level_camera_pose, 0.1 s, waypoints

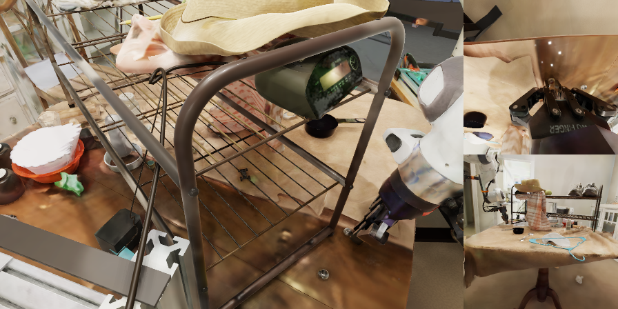R 241 471 332, -24 96 14, -57 -2 -82, 19. Camera 496, 0 64 77, 100 0 0
R560618333476596514443498418019

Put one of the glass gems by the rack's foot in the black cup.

R562614335479597515444500417000
